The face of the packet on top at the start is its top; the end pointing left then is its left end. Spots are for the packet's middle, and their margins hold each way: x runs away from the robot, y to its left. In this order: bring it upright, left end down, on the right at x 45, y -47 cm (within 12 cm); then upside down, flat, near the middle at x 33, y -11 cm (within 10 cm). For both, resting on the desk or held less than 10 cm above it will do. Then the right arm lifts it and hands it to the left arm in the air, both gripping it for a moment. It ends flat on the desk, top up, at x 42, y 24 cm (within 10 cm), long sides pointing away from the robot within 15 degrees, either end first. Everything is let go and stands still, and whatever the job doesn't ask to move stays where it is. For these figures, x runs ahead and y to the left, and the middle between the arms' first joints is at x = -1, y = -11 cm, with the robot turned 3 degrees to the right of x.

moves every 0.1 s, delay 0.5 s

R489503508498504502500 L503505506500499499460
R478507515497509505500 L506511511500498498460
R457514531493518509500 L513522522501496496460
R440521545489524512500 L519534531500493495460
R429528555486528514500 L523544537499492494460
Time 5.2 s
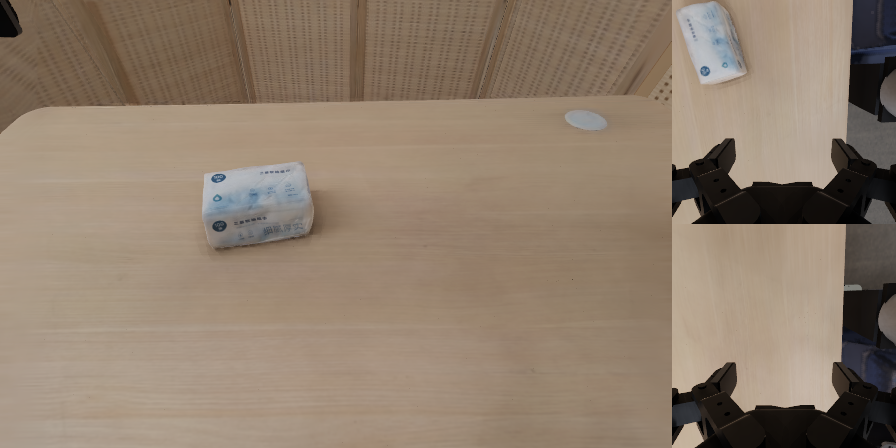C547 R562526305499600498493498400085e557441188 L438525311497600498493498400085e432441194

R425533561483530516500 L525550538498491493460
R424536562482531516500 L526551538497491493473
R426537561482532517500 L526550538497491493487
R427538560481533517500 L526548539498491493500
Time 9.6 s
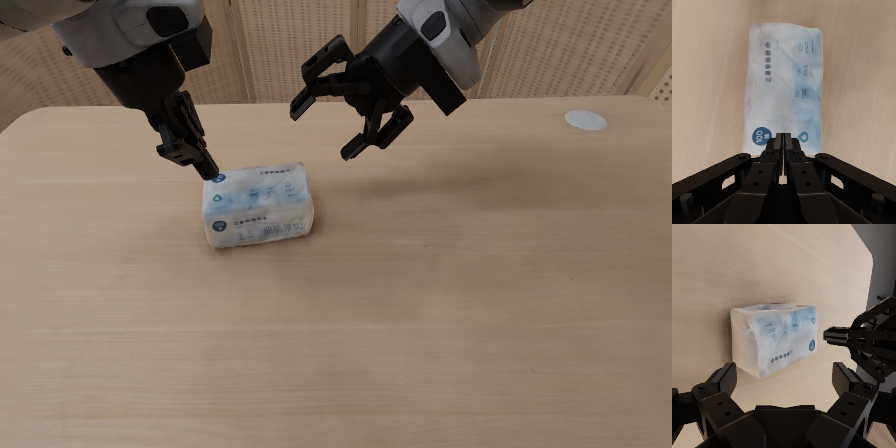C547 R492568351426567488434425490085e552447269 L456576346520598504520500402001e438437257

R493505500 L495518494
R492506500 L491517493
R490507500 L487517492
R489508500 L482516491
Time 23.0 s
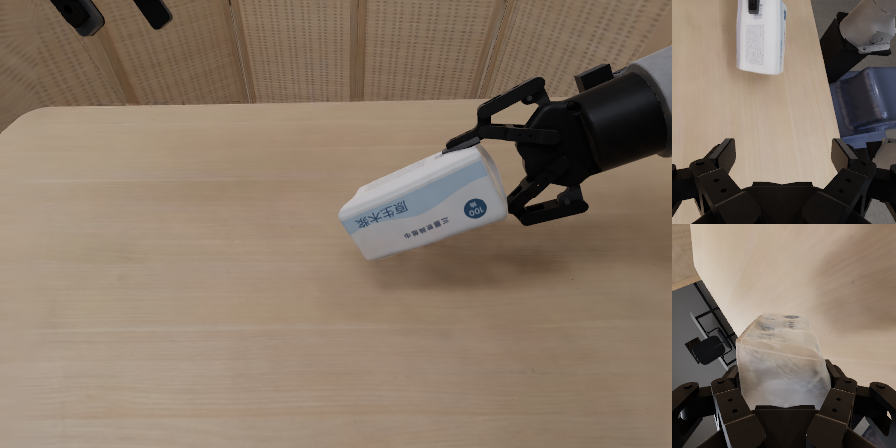C547 R527565322411546505540581457063e564439255 L458527332547583469485472405085e432433240

R468517496517493523490
R482510502510498515490
R493501506505501509490
R500491508503502506490
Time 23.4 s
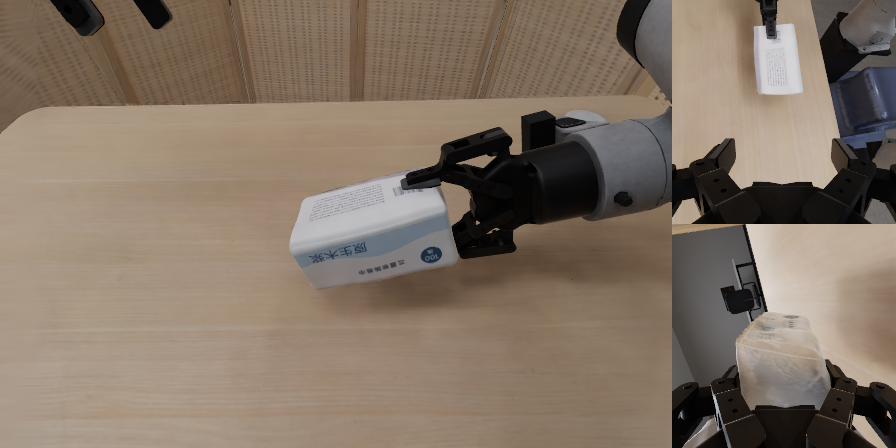C547 R514571316402520496520597485063e565449272 L458527332547583469485473405085e432433240

R501487507502502504490
R500487505502502504490
R499490502501502503490
R499493500
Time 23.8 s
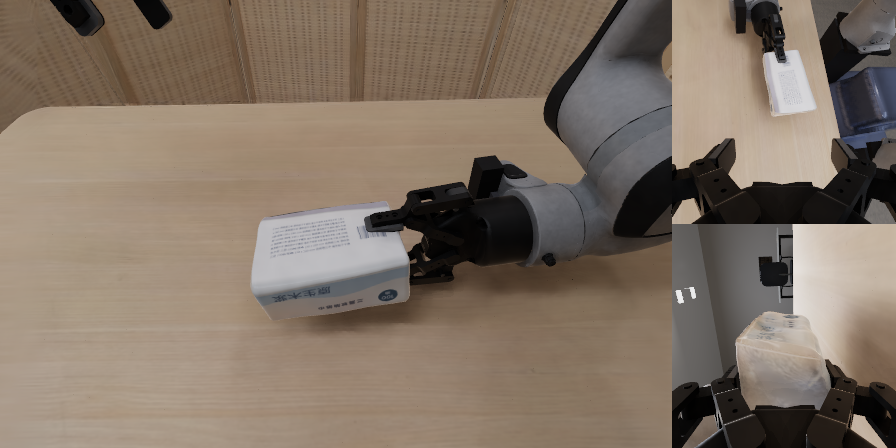C547 R506578313401504490504600498063e566461285 L458527332547583469485473405085e432433240

R499496499
R499498498
R499498497
R499499497
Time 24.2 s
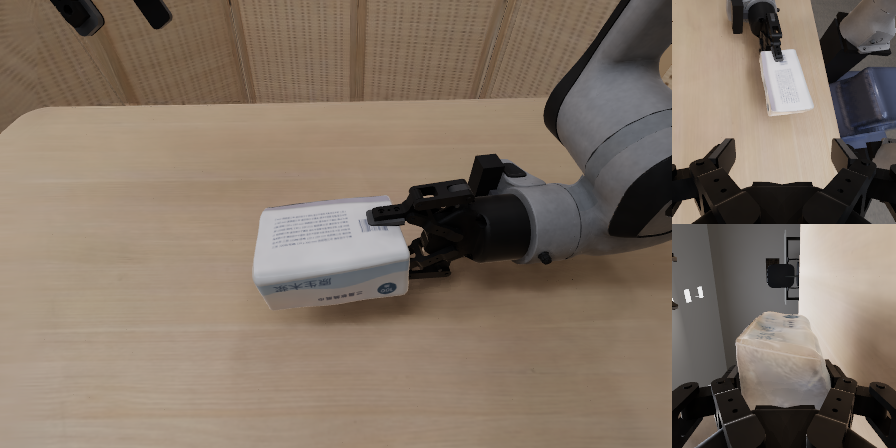C547 R506576315400501491501600500063e567462286 L458527332547583469485473405085e432433240

R499499497
R500499498
hold
hold
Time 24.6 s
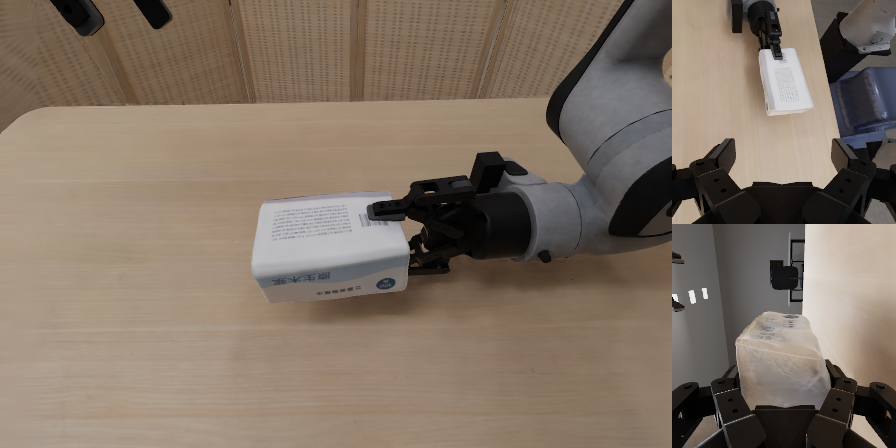C547 R506575316400500492500600500063e568462286 L458527332547583469485473405085e432433240

hold
R500502501
R500503501
R500503500
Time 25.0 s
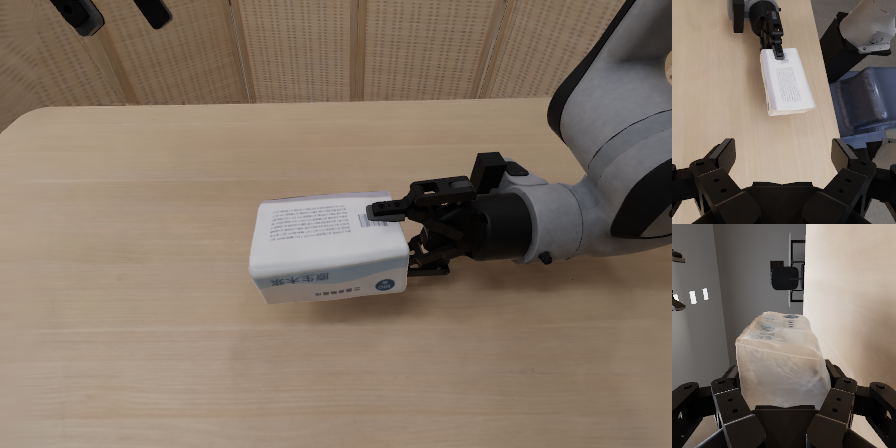C547 R506575315400499492499600500063e568462286 L458527332547583469485473405085e432433240

R497499502494501497490
R494495504488502495490
R488487507477504491490
R482480509468505488490
R478473509463506485490
R476469509461507485490
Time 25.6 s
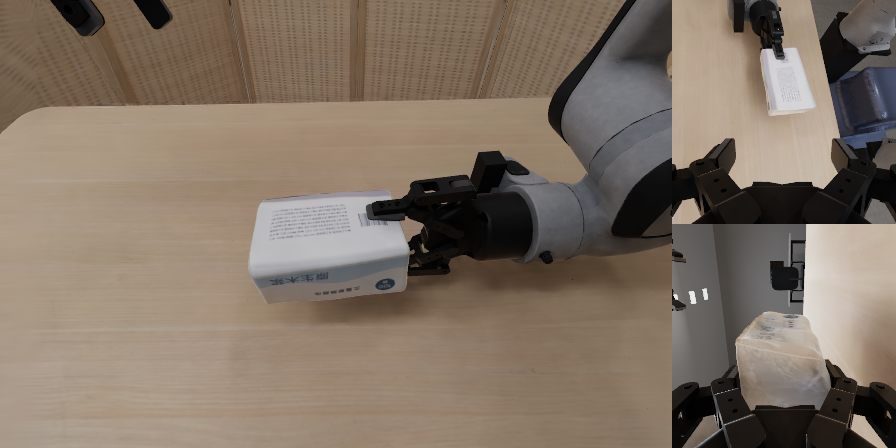C547 R506575315400500493500600500063e567461285 L458527332547583469485473405085e432433240

R476467508460508485490
R477468507460510485490
R477469508460511486490
R478470508460512486490
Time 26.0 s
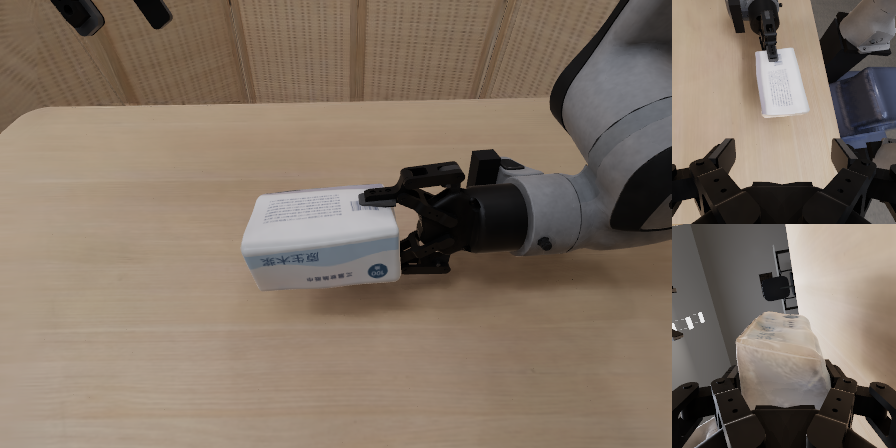C547 R504573318400506497506597478063e566457282 L458527332547583469485473405085e432433240

R477470509460513487490
R477470510461514487490
R476470511461515487490 L503504500
R476470511461516487490 L505508500
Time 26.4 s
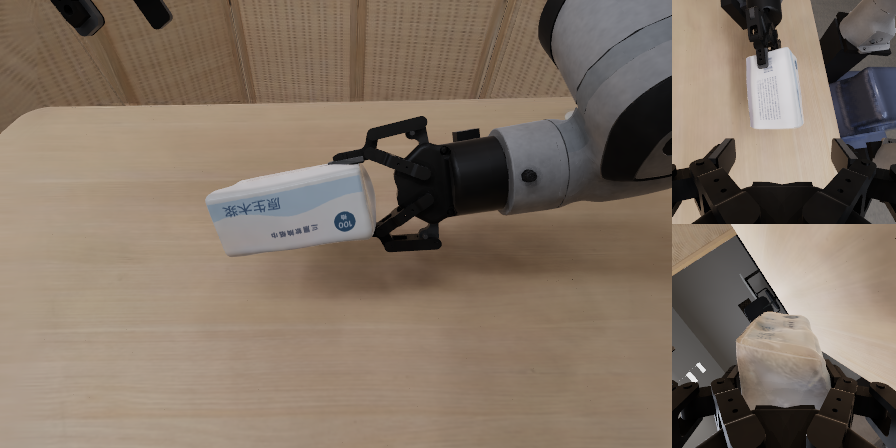C547 R497565323402520501516579441063e560446269 L458527332547583469485473405085e432433240

R475469512462517488490 L509514500
R474468514463517488490 L512519500
R481477511474511491490 L514522501
R488486508485505494490 L514523502
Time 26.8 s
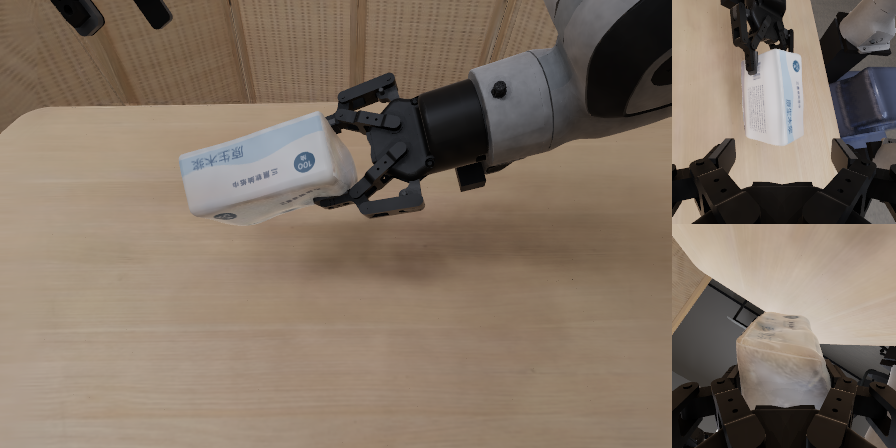C547 R491557326406534503515547413063e555439255 L458527332547583469485473405085e432433240

R495495505493501497490 L511517503
R499501503495499498490 L508511504499499497500
R500503502496498498490 L506506505499499497500
R500502502497498498490 L504503506499499497500
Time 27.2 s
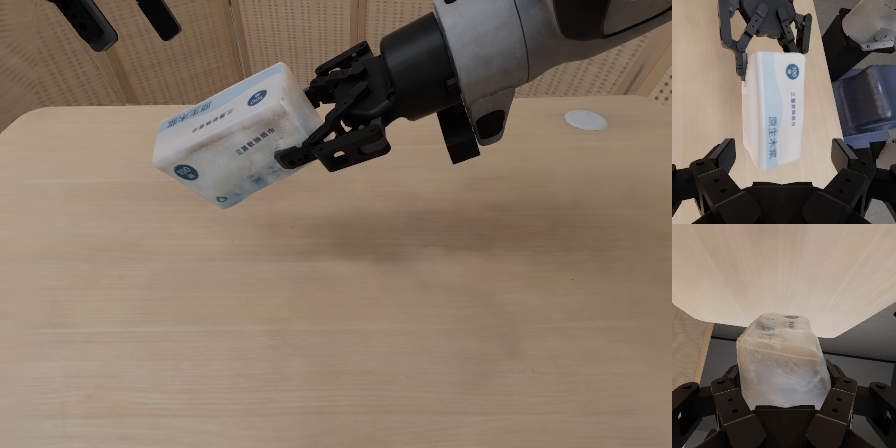C547 R483548330412547504499507400063e553435245 L460531332545584469485473405085e433433240

R499501504 L504503506
R498500505 L504503506
R498501505 L503503506
R498502503 L501502505
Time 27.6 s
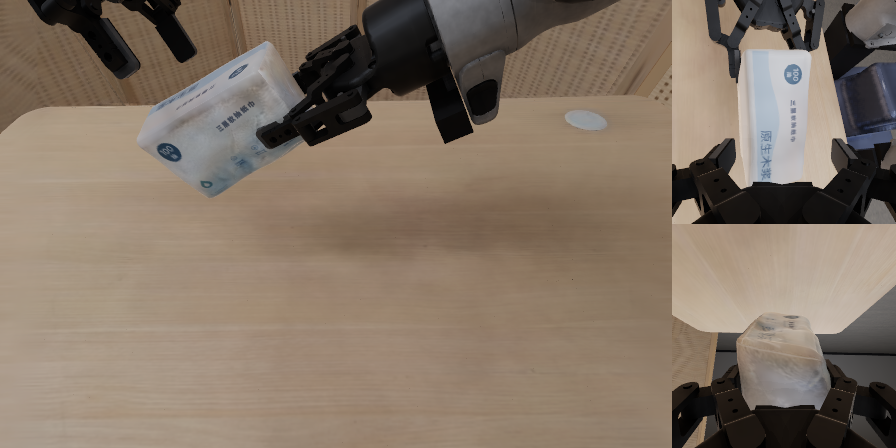C547 R482546330413549504497502400063e553435242 L462535331545584469485473405085e433433240

R498503502 L500501505
R499503501 L499499504
R499502500 L499497504
L499497502
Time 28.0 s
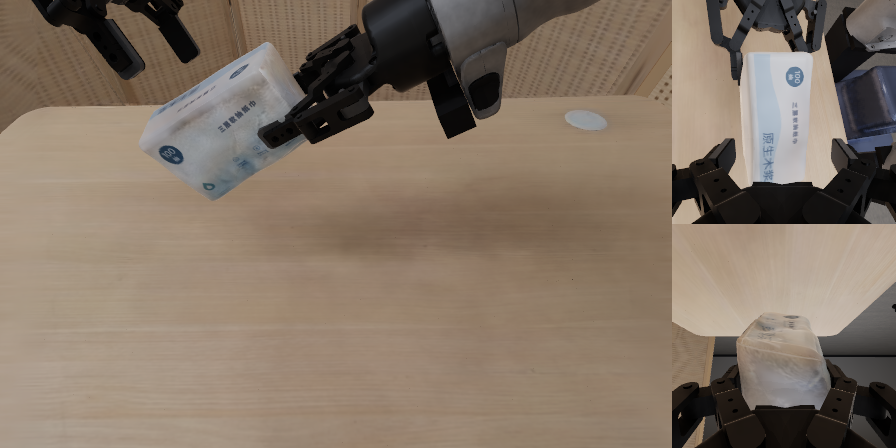C547 R482546331414550502498501400063e553435243 L463535331547583469486473405085e433433241

L499497500
R499498498 L499498498
R499498498 L500499497
R500498498 L500499497
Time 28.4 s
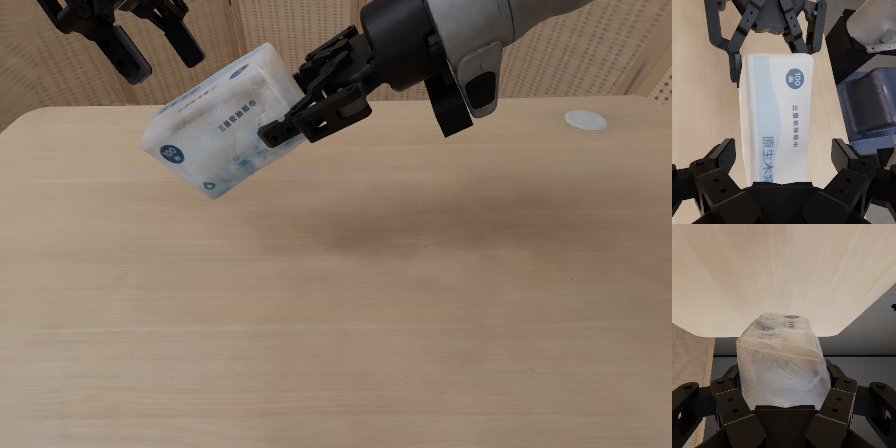C547 R482547331414550502498500400063e553435244 L463536332547583469485473405085e433434243

R500498499 L500499497
R500498499 L500499498
hold
hold
